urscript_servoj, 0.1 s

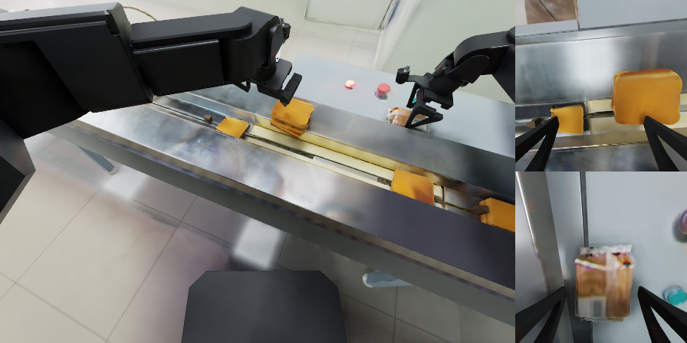R joints -63 37 45 -31 -34 79 61, 651 -405 38, 3 12 -99, 92 -40 -2, 85. L joints 75 -17 -87 90 75 45 -69, 627 3 126, 31 -15 -94, -48 -88 -2, 99. Torso joints 100. Base. Camera 220 26 458, 51 0 -86, 0 -100 0
servoj([-1.1013, 0.6388, 0.7913, -0.5355, -0.6003, 1.3709, 1.0655]) # right
rq_move(37) # right
servoj([1.3078, -0.2890, -1.5187, 1.5659, 1.3145, 0.7785, -1.2068]) # left
rq_move(2) # left
set_torso([0.100])
set_base([0.000, 0.000, 0.0000])

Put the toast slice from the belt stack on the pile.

servoj([-1.1013, 0.6402, 0.7913, -0.5404, -0.6003, 1.3708, 1.0600]) # right
rq_move(32) # right
servoj([1.3076, -0.3697, -1.5095, 1.5975, 1.3257, 0.7073, -1.1977]) # left
rq_move(1) # left
set_base([0.000, 0.000, -0.0024])
